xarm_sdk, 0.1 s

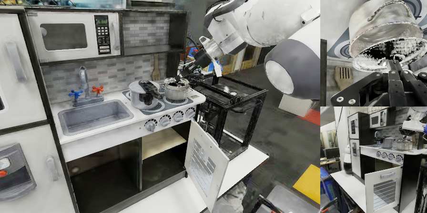R 679 -73 616, 52 49 -70, -52 83 19, 3. Camera 115 531 916, 65 -58 -48, -65 -76 4
arm.set_servo_cartesian([678.7, -73.1, 616.0, 164.7, 43.3, -158.3])
arm.set_gripper_position(27)

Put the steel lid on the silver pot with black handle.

arm.set_servo_cartesian([677.3, -74.4, 610.2, 164.7, 43.3, -158.3])
arm.set_gripper_position(0)
